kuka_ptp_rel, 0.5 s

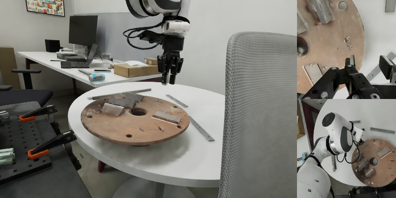R joints -5 20 1 -118 -9 134 81, 572 -58 153, -7 -8 -99, 98 19 -8, 42. Camera 150 -499 298, 57 75 -34, 81 -58 9

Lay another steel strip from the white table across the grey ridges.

PTP_REL {A1 -4.41, A2 7.45, A3 -4.25, A4 10.20, A5 7.12, A6 -0.41, A7 10.49}
GRIP(41.5)
